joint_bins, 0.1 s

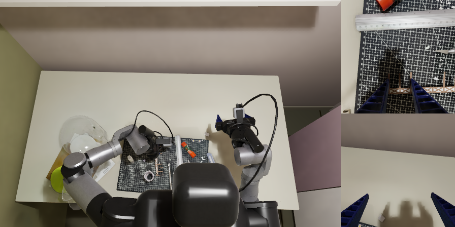R joints -12 -6 -6 -139 -14 87 -92, 442 -210 245, 81 13 -56, 15 -99 -2, 103. L joints -47 54 -64 -101 67 56 121, 326 121 27, 3 -34 -94, -100 -7 -1, 38. Camera 41 49 1354, 34 1 -94, 0 -100 -1

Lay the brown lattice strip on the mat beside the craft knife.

128 128 128 128 128 128 128 255 128 127 127 129 128 127 129 81
